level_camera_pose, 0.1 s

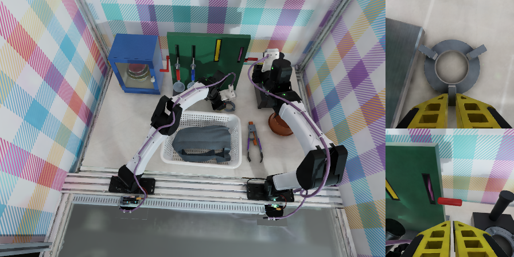R 276 633 621, -10 30 95, 99 0 11, 2. L 162 919 613, 48 87 11, 22 0 -98, 8. Camera 944, 0 89 46, 100 0 0
R569658405490530595599500511002 L540730403548587511522500402008

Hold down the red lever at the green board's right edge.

R569658405490530595599500511003 L540728403548587511522500402000
